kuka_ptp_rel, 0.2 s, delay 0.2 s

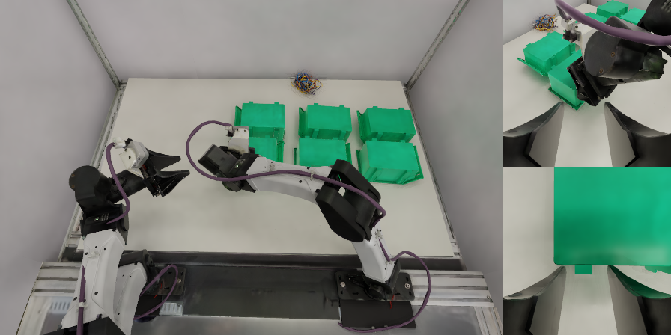R joints 60 122 91 -30 40 51, 325 74 66, 75 0 -66, -2 -100 -3, 49. L joints 15 41 20 27 71 -6, 238 204 233, 57 -82 0, -82 -57 2, 46. Camera -115 16 851, 49 2 -87, 2 -100 -1

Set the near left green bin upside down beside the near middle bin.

R: PTP_REL {A1 1.92, A2 -2.43, A3 2.36, A4 -6.57, A5 0.96, A6 2.35}
R: GRIP(52.5)
L: GRIP(45.6)
